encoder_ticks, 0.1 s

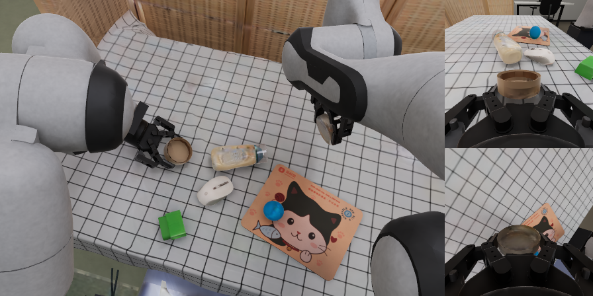R joints 16 26 2 -99 -6 108 29, 570 -98 174, -24 -16 -96, -78 -56 29, 73. L joints 2 39 23 -120 -66 99 117, 466 267 23, -2 -86 -51, -100 1 1, 69. Camera 111 17 860, 44 14 -89, 30 -95 0
2225,2341,2071,927,1977,3278,2382,73,2075,2497,2304,684,1297,3175,3383,69

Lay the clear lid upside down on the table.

2299,2330,1997,802,1716,3471,2527,33,2084,2505,2304,690,1277,3192,3386,30
